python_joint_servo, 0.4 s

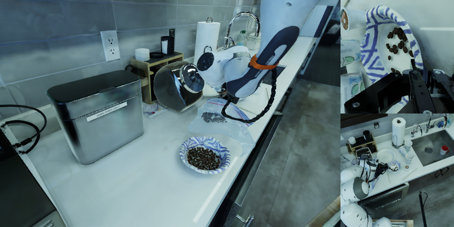R joints 41 34 -33 -117 -53 138 39, 613 -45 26, 23 -73 -64, -19 61 -77, 11. Camera 81 566 402, 75 -38 -54, -44 -90 1
arm.servo_j([0.713, 0.600, -0.579, -2.043, -0.927, 2.409, 0.676])
arm.gripper.move(0.011)

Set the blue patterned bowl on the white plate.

arm.servo_j([0.779, 0.404, -0.596, -2.131, -0.925, 2.302, 0.624])
arm.gripper.move(0.010)
